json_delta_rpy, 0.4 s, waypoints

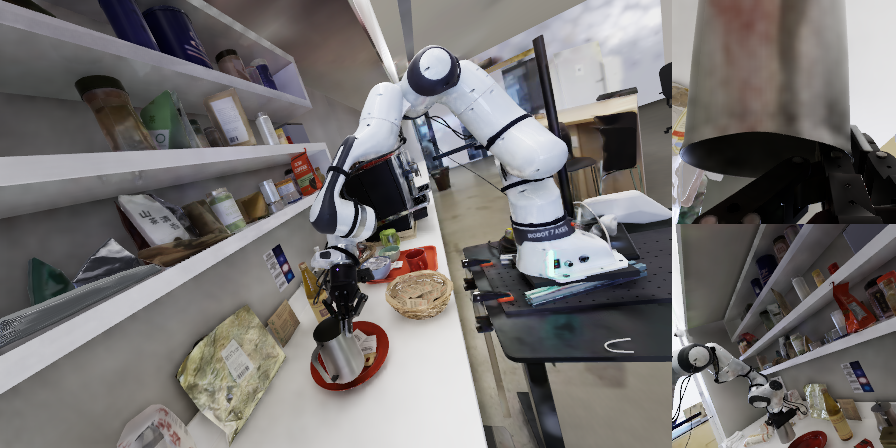R 514 339 184, 0 72 -69, -100 -1 0, 8. Camera 237 763 547, 41 -89 -20, -88 -32 -36

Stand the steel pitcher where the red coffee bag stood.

{"arm": {"position": {"x": -1.8, "y": 54.9, "z": -18.0}, "rotation": {"roll": 0.4, "pitch": 0.1, "yaw": 12.8}, "grip": 0.00}}
